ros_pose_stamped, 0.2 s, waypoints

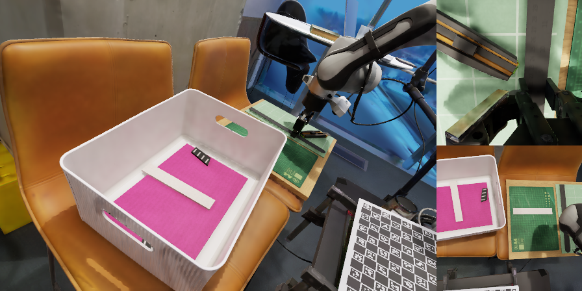R 541 -375 37, 0 2 -100, -1 100 2, 26. Camera 455 442 440, 33 -73 -60, -77 -57 27
pose: {position: {x: 0.5411, y: -0.3751, z: 0.0372}, orientation: {x: 0.006, y: -1.000, z: -0.011, w: 0.002}}
gripper: {position: 0.0264}

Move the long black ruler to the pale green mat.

pose: {position: {x: 0.5406, y: -0.3721, z: 0.0395}, orientation: {x: 0.006, y: -1.000, z: -0.011, w: 0.003}}
gripper: {position: 0.0414}
